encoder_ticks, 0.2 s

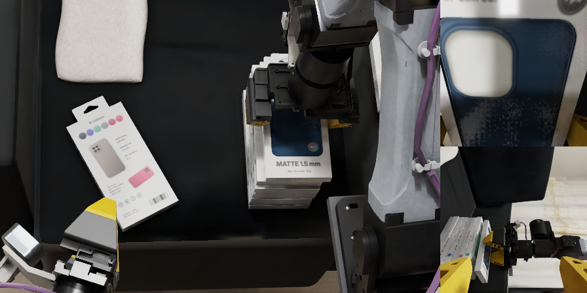R joints 131 181 117 63 63 -90, -277 334 222, 37 93 -1, -1 2 100, 67. L joints 93 134 50 -8 -2 7, -23 484 140, -4 -5 -100, 100 -6 -4, 85. Camera -276 10 1229, 13 37 -92, 99 -9 10
3538,4113,3380,2766,2765,1026,67,3110,3578,2615,1956,2020,2125,85

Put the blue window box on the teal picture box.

3538,4113,3380,2766,2765,1026,67,3103,3591,2613,2004,1995,2118,75
